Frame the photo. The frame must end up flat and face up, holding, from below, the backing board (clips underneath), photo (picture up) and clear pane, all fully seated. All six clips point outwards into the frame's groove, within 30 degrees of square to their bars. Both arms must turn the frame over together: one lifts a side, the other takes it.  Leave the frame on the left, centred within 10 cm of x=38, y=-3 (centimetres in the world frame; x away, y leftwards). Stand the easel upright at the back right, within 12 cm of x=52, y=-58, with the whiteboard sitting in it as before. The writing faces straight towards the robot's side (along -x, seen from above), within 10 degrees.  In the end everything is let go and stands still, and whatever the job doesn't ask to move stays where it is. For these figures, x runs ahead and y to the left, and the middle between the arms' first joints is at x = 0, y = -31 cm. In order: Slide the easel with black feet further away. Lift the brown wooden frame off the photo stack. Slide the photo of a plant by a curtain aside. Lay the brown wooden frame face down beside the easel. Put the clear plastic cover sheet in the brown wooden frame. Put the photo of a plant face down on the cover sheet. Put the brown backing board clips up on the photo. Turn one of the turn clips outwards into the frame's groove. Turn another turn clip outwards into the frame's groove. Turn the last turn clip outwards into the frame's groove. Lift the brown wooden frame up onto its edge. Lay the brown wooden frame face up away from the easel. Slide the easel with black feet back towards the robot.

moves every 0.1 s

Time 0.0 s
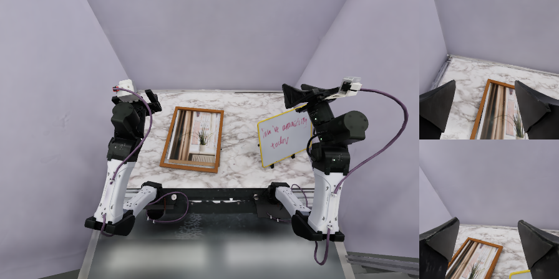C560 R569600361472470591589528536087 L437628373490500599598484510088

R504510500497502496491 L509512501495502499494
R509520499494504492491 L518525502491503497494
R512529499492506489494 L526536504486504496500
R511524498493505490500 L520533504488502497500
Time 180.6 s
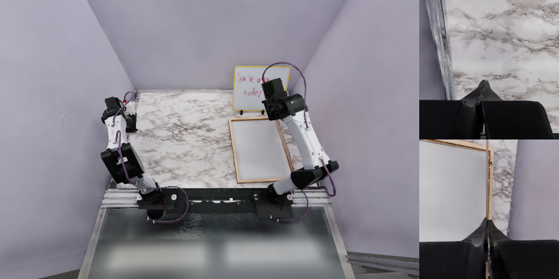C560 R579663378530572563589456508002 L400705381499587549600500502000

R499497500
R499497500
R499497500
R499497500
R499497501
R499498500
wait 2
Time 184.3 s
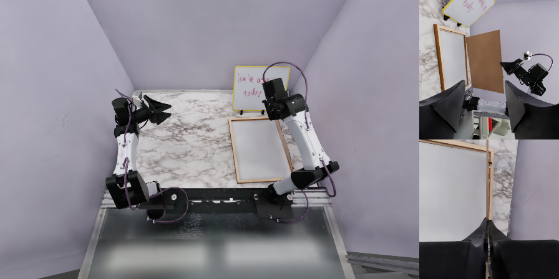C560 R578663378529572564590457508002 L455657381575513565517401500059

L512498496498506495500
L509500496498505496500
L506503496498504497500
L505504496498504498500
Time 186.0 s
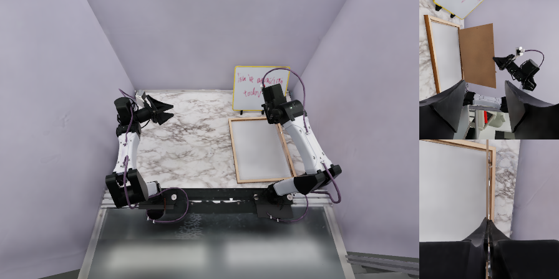C560 R579667376529570565590457507002 L457657380579511561513401501059

R498495501507498497499
R498497501506498496499
R499501499504498496499
R500502497503498495499
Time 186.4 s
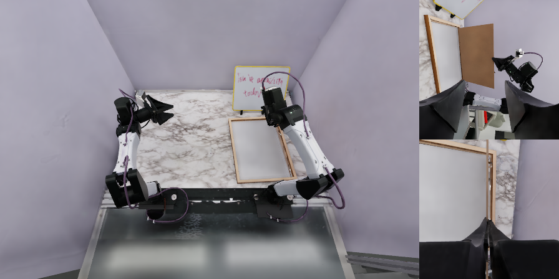C560 R578669376528568568590457507002 L457657380579511561513401501059

R500498499503499496499
R499495501503499496499
R499494502503499497499
R500494502502499497499
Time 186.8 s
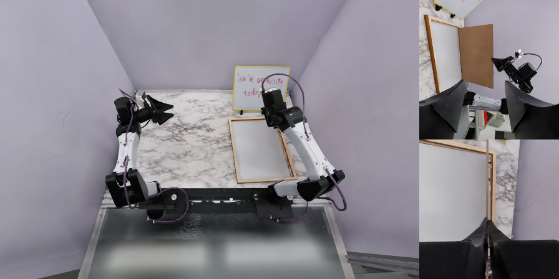C560 R578669375528567569590456507002 L457657380579511561513401501059

R500495502502499496499
R500495501502499496499
R500496501502500497499
R500497501
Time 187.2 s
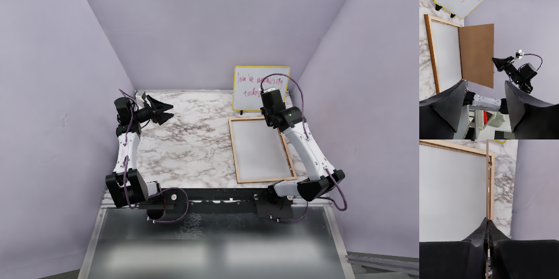C560 R578668376529566570589454507002 L457657380579511560513401501059

R501498500
hold
hold
hold
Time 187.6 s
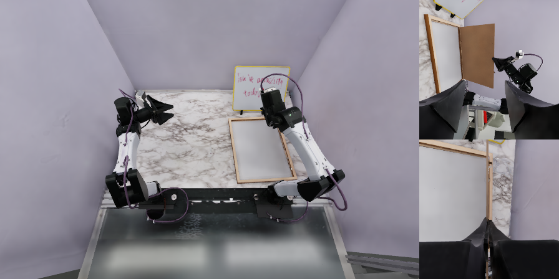C560 R578668376530565570588453506002 L457657380579511560513401501059

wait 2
R501503500
R502507501501500499499
R502511500501500498499
R503513499501501497499
R499511499501501496499
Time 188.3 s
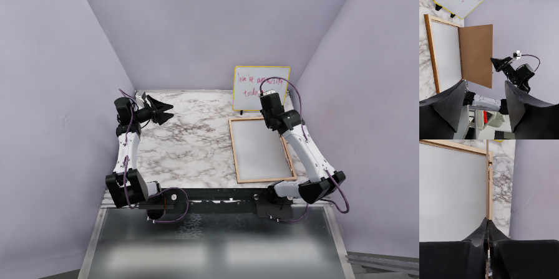C560 R579671375531564570587452506002 L457657380579511560513401501059

R495510500501501496499
R493511501501501495499
R493512501501502495499
R494512501502504495499
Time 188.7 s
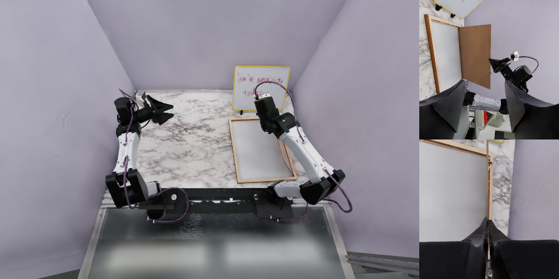C560 R576673374532562572585447507002 L457657380579511560513401501059

R496511500502505494499
R491515500502505491499
R484520501502505489499
R479525501501505487499
